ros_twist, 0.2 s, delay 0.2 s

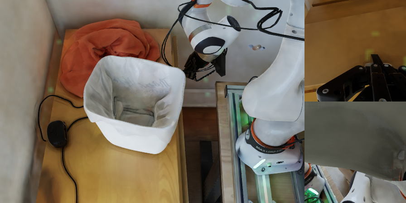R 258 -337 -60, 44 4 -90, 7 99 8, 1. Camera 332 433 1022, 4 -51 -86, -100 -7 0

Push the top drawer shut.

twist: {linear: {x: 0.026, y: 0.002, z: 0.001}, angular: {x: 0.00, y: 0.00, z: 0.00}}
gripper: {position: 0.000}
